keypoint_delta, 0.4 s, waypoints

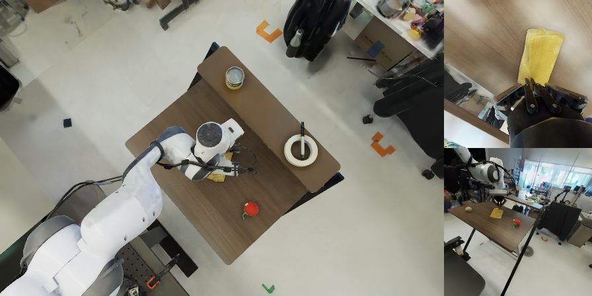R 10 1113 199, 13 99 7, -99 12 12, 9. Camera 1160, 0 98 18, 100 0 0

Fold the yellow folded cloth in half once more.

R523505505502498504519497501
